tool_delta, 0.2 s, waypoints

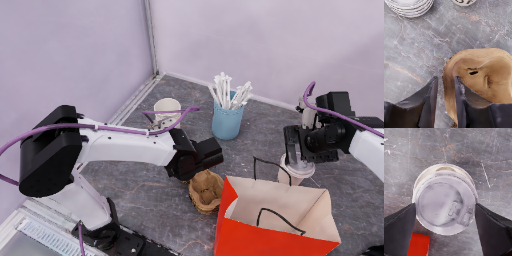R 314 590 413, -4 86 50, 100 0 7, 77. L -51 635 433, -26 63 73, 91 -11 41, 22. Camera 733, 0 74 67, 100 0 0

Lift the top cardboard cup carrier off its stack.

R497499515499498500497 L497497505501499501501
